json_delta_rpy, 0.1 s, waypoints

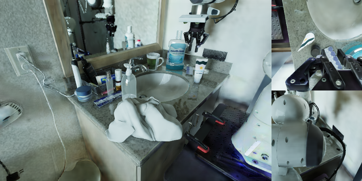R 401 -266 183, -3 1 -100, 100 -6 -3, 34. Camera 85 544 382, 60 -62 -51, -72 -69 0

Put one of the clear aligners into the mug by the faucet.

{"arm": {"position": {"x": -7.2, "y": -56.8, "z": -20.0}, "rotation": {"roll": -1.9, "pitch": -0.6, "yaw": -11.1}}}
